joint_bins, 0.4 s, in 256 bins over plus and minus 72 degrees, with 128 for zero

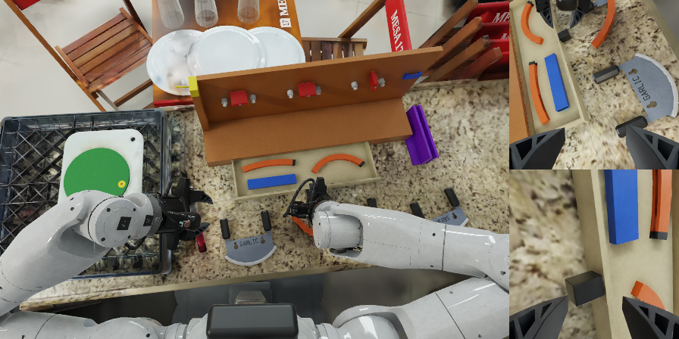R joints 45 -33 -63 -143 59 53 -5, 341 -180 72, 49 5 -87, 87 -1 49, 39. L joints 6 -7 -33 -139 -43 41 -68, 262 103 243, 16 -55 -82, -94 18 -30, 54. Camera 137 4 974, 30 -1 -95, 0 -100 1

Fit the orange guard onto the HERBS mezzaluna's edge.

152 92 99 127 84 83 152 114 116 65 156 147 167 131 112 112
